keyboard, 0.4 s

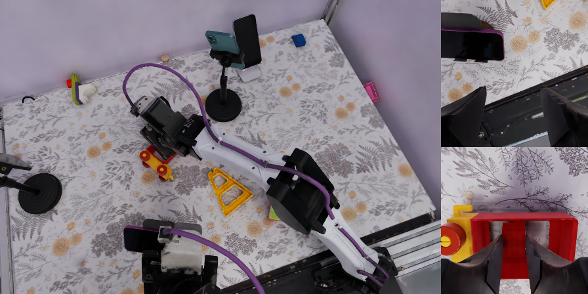R -164 751 278, -53 80 29, 63 14 76, 27. L -68 577 -36, 4 80 60, 100 1 -8, 61. Camera 782, 0 94 35, 100 0 0

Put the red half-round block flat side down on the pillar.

R> r25 w3 i1 j1 x27 L> x1
